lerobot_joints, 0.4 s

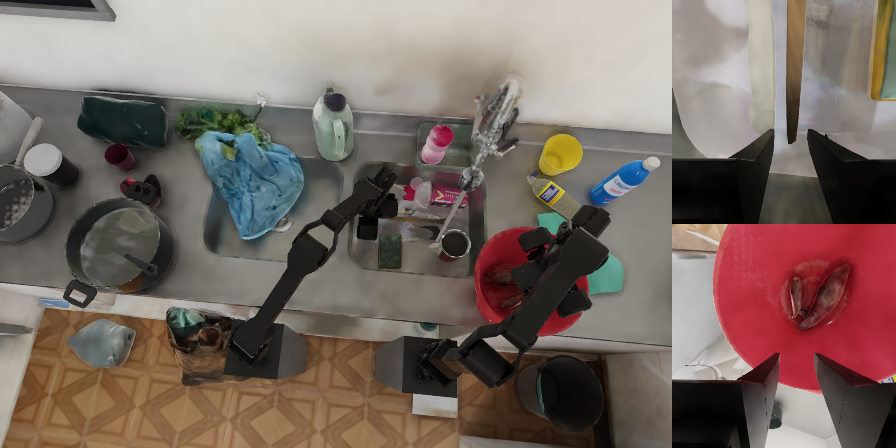R joints -37 89 90 -83 15 -150, 204 -442 345, -5 -29 -96, 92 35 -16, 31. L joints -32 154 117 -43 -1 59, 445 -50 22, 14 -7 -99, -99 1 -14, 31. Camera -17 5 1240, 33 4 -94, 9 -100 -1
{"right_j1.pos": -36.8, "right_j2.pos": 88.6, "right_j3.pos": 90.1, "right_j4.pos": -83.5, "right_j5.pos": 15.5, "right_j6.pos": -150.3, "right_grip.pos": 36, "left_j1.pos": -32.4, "left_j2.pos": 154.4, "left_j3.pos": 116.7, "left_j4.pos": -43.4, "left_j5.pos": -0.7, "left_j6.pos": 58.6, "left_grip.pos": 36}

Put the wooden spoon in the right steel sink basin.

{"right_j1.pos": -36.8, "right_j2.pos": 88.6, "right_j3.pos": 90.1, "right_j4.pos": -83.5, "right_j5.pos": 15.5, "right_j6.pos": -150.3, "right_grip.pos": 37, "left_j1.pos": -32.3, "left_j2.pos": 151.1, "left_j3.pos": 116.2, "left_j4.pos": -46.0, "left_j5.pos": -0.4, "left_j6.pos": 58.6, "left_grip.pos": 32}
